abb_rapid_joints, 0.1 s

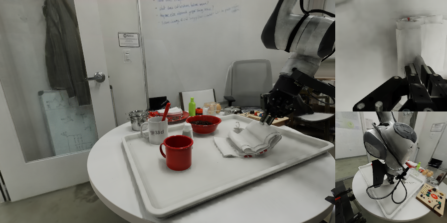R joints 8 14 -24 -144 66 145 -44, 451 -78 103, 22 39 -89, 44 78 45, 9. Camera 136 480 301, 85 -46 -25, -48 -87 -5
MoveAbsJ [7.8,14.2,-23.9,-143.8,65.9,145.1,-44.4], vmax, fine, tool0;
g_MoveTo 8.8;

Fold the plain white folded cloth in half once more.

MoveAbsJ [17.4,8.4,-25.7,-147.0,40.9,153.9,-15.0], vmax, fine, tool0;
g_MoveTo 0.2;
